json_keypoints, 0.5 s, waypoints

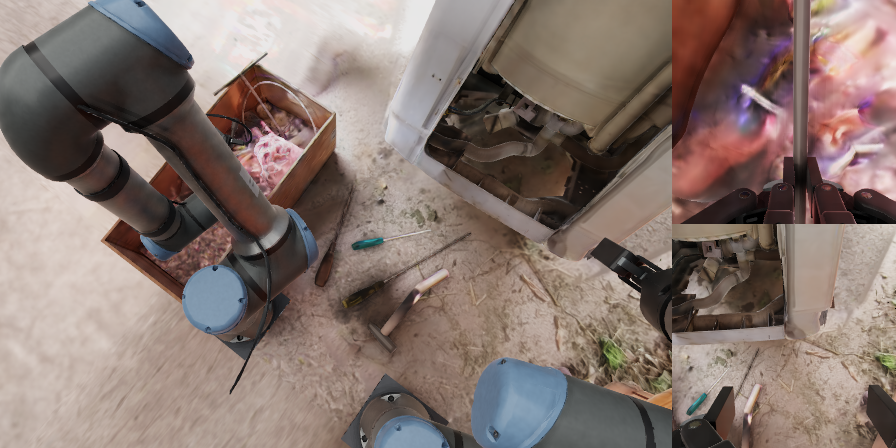R 377 -264 671, 47 2 -88, 0 -100 -2, 88. L 214 489 135, 9 13 -99, 44 -89 -7, 10. Camera 76 1 1232, 20 15 -97, 60 -80 0
{"right": {"points": [320.0, -266.3, 777.2, 376.7, -210.7, 672.5, 376.5, -318.2, 670.4]}, "left": {"points": [202.6, 473.7, 253.0, 220.6, 475.2, 133.4, 207.2, 502.2, 135.6]}}

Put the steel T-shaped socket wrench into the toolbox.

{"right": {"points": [320.0, -266.4, 777.2, 376.8, -210.7, 672.5, 376.5, -318.3, 670.5]}, "left": {"points": [202.3, 472.0, 243.9, 218.0, 478.1, 124.7, 209.2, 496.0, 126.1]}}
